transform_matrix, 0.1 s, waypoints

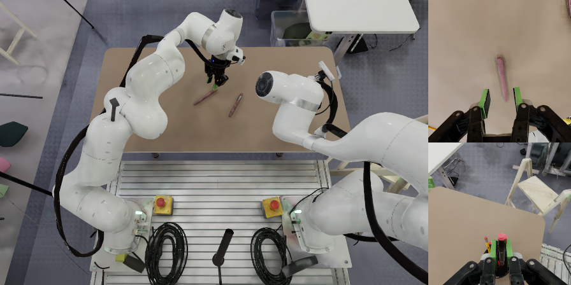R 379 -372 239, 29 -71 -64, -93 -38 0, 10. L 570 21 68, -20 24 -95, -78 -62 1, 36. Camera -146 5 1041, 40 1 -92, 0 -100 -1
right matrix: 0.244 -0.925 0.290 0.379 -0.594 -0.379 -0.710 -0.372 0.767 0.001 -0.642 0.239; gripper: 0.010
left matrix: 0.589 -0.784 -0.197 0.570 -0.746 -0.621 0.240 0.021 -0.310 0.005 -0.951 0.068; gripper: 0.036

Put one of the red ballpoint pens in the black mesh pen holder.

right matrix: 0.240 -0.927 0.289 0.379 -0.593 -0.376 -0.712 -0.373 0.768 0.000 -0.640 0.231; gripper: 0.000
left matrix: 0.589 -0.785 -0.194 0.570 -0.747 -0.620 0.239 0.021 -0.308 0.004 -0.951 0.060
